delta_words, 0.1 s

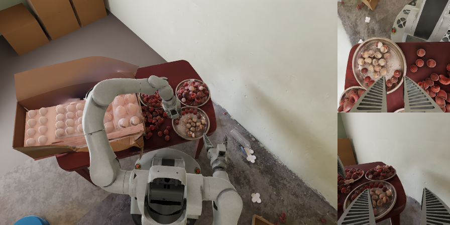R 300 1127 494, 9 35 93, 100 0 -9, 119. L 73 1156 639, 24 97 5, -93 24 -28, 40. Camera 1328, 2 87 50, 100 -2 0

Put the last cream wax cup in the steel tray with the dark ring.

done
